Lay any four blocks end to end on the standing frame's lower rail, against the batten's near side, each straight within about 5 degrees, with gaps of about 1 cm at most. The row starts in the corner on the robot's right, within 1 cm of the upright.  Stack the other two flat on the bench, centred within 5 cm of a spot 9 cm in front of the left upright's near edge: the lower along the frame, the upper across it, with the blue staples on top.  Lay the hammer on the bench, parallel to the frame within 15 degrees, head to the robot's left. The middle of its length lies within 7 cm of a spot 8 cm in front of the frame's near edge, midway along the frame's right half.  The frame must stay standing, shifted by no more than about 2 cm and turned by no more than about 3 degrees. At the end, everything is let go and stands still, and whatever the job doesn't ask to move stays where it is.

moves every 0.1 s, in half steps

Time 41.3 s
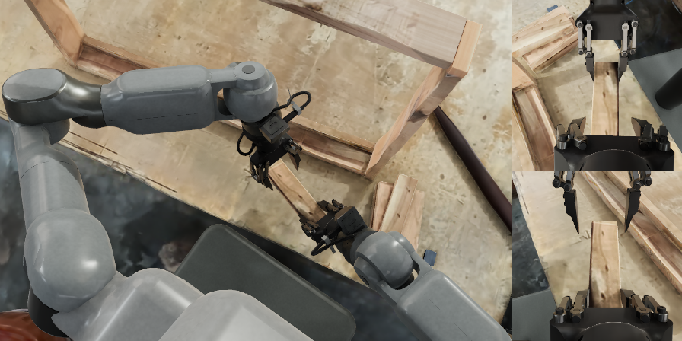C576 R532809303466583543578499563046e615717203 L522799316528591468422502437069e414727330

hold
hold
hold
hold
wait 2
L509510492
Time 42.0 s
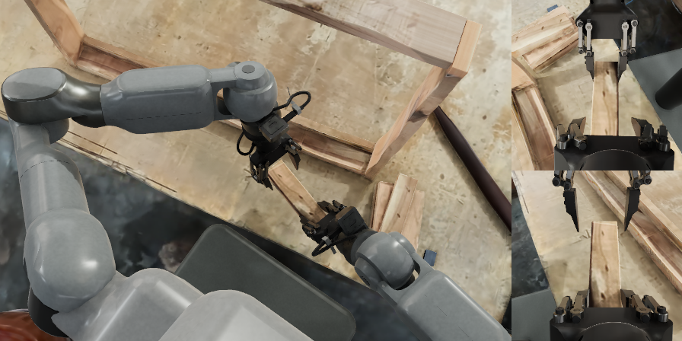C576 R532809303466583543578499563046e615716203 L522799316528591468422502437069e414727330

L519520485500502500500
Re505472518 L528534473498506501500
Re506464524 L531542470
R504500502 L523540476e529510505
L512532485e518504505
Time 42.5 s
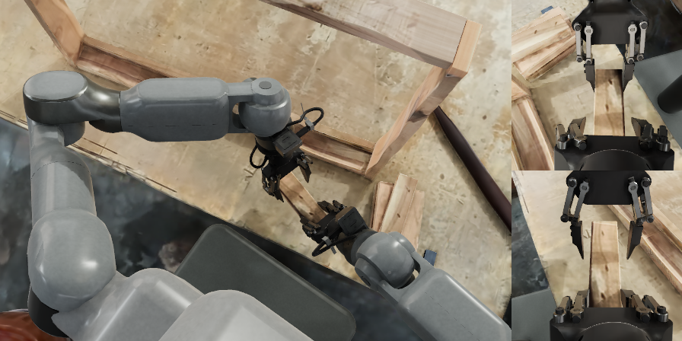C576 R532809303466583543578499563046e615712205 L528807311527590467421501439069e420730331

Re504466524 L504518495501502502460
Re505456530 L502508496501502502460
R506500501 L501502497500502500460
L503500501500500500460
L502500499500500500460
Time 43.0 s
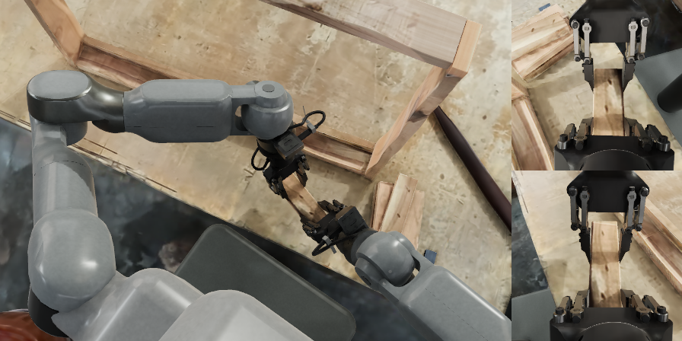C576 R533809303466583543578499563046e616709208 L528809311526591467421501439045e421730331

L502500499500500500460
R497500499498500501526
R499500498498500501526
R500500500500500500523
R504502500500500500508
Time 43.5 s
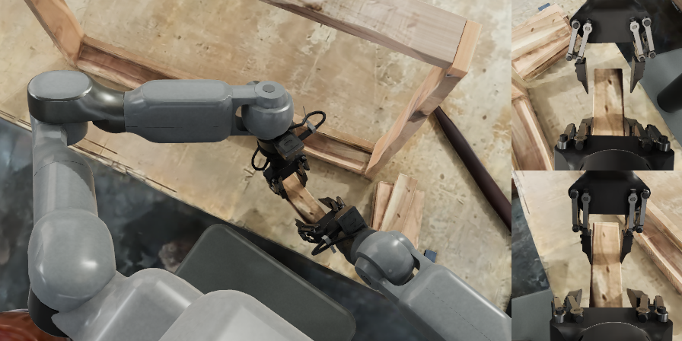C576 R532809303465583543577500563069e616707209 L528809310526591467420501439045e421730331

R502502499
R504502500
R503502501
hold
R504488495
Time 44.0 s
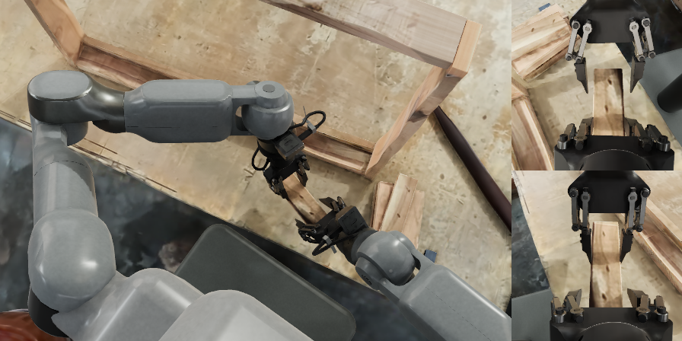C576 R532809303465583543577500563070e616706208 L528809311526591467421501439045e422730331

R508476490
R521458481500506500500 L510502515500492500490
R531446478500512500500e511446462 L517502530500484500490
R546464480502526499500e509454459 L539502568500466500490
R557488482502536499500 L557502596500450500490
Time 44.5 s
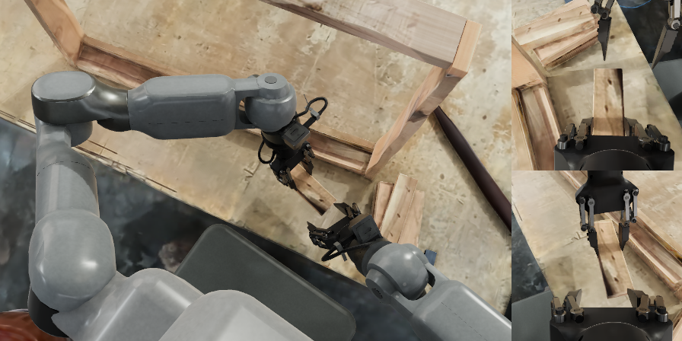C576 R538800300470583547583499555070e618699202 L532809317530591470429501430045e423731331

R561508473498548501500 L566502612500444500490
R567514471498556501500 L563504612500444500490
R568510468498558501500e498508456 L546504582500460500490
R570506464499558503500e498504463 L524502559501476502490
R573500465500556500500 L503504534502490503490
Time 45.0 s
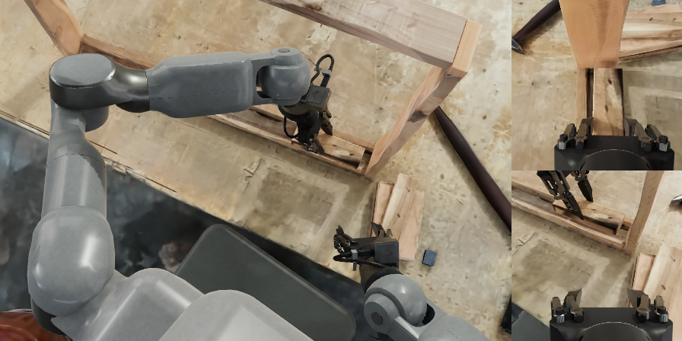C576 R560802293498583556600499504070e618702190 L547809340540590484462501408045e432725336

R576500463498556501500 L496504517e507466515
R566496467499552503500 Le505470511
R563494471500548500500 L496498505
R540496481500532500500 L495500503
R521498489501518502500
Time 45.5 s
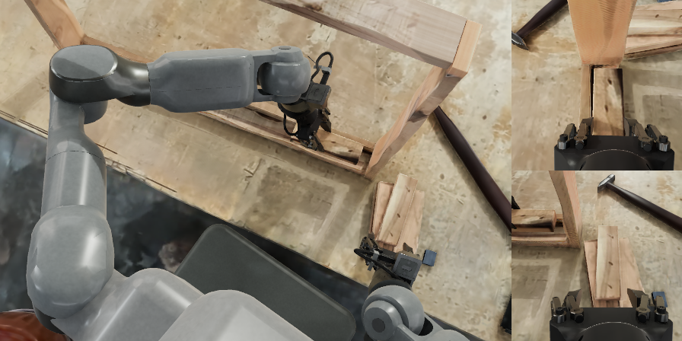C576 R575801287519583552594499466070e617704185 L547810341540591485463501407045e433721338

R511498495501508502500 Le504482507
Le504482507
hold
hold
hold
hold
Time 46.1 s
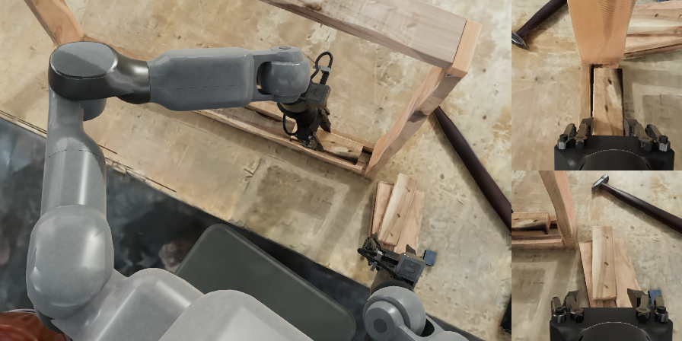C576 R577801286521583552593500463070e617704184 L546810341540591485463501407045e433719338

hold
hold
hold
hold
R502508506 L509512496
R506518513 L519522493
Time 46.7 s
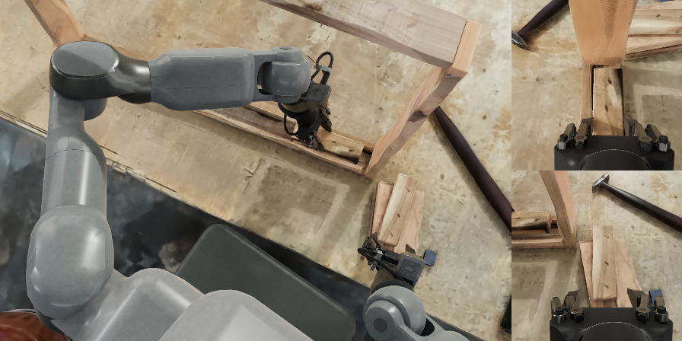C576 R577802287520583552593500463070e617704185 L547811341540591485463501407045e434719339

R513536527 L527536487
R517548537 L530544488499498503490
R513548532 L522538490e534502502
R510540522 L512528492e524492504
R505532516 L504514502502500499514
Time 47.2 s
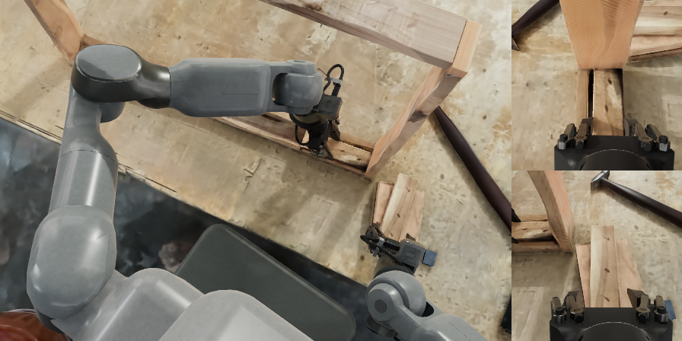C576 R580811294520583552593500463070e617708191 L553818338539591485463501407045e441721339

R505526511 L503508501500500500506
R502516506499500498460 L500504500
R499508503499500498460 L499504498e509478506
R498504501500500500460 L499498498511500495500e494476509
R500502500500500500460 L499494503523500492500
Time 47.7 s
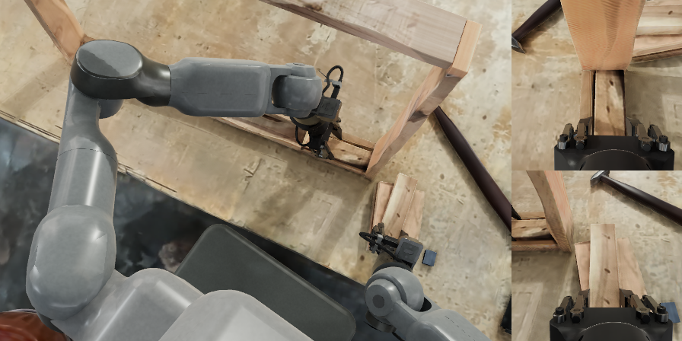C576 R580814295521583551593500463043e617709194 L554818340542590491464507407051e440718339

R500502500500500500460 L496492491530500490500
R500502500500500500460 L497490488533502488500
L498490489530502488506e478492500
L500494493524502489506e488488503
R500490496 L502498503514502496511
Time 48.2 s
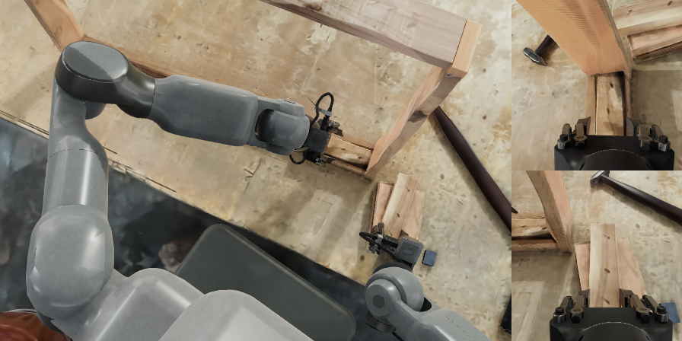C576 R580814295521583551593500463043e617709194 L554816340550585513466534412055e435718339

R498480494 L504502514504500500508
R494464487500496500490 L507500522500500500505
R494454483502494499490 L507502519e519470511
R484470472502486499490 L501502513e519466511
R478490462502476499490 L498502508
